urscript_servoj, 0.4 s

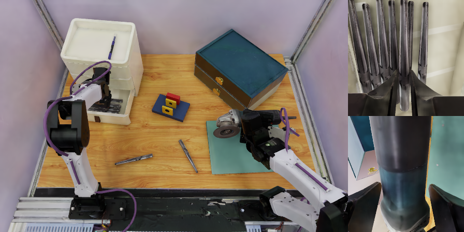R joints 24 59 32 -16 35 107, 307 -245 146, 78 -28 -56, -59 -1 -81, 71. L joints 0 113 76 -30 -25 -82, 443 345 45, 34 42 -84, 94 -12 32, 14. Camera -158 15 971, 50 2 -86, 1 -100 -1
servoj([0.4260, 1.0295, 0.5499, -0.2862, 0.6083, 1.8677]) # right
rq_move(43) # right
servoj([0.0037, 1.9750, 1.3258, -0.5305, -0.4292, -1.4356]) # left
rq_move(214) # left

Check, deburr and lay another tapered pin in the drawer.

servoj([0.4248, 1.0250, 0.5476, -0.2124, 0.6010, 1.8708]) # right
rq_move(167) # right
servoj([0.0042, 1.9750, 1.3258, -0.5309, -0.4295, -1.4366]) # left
rq_move(169) # left
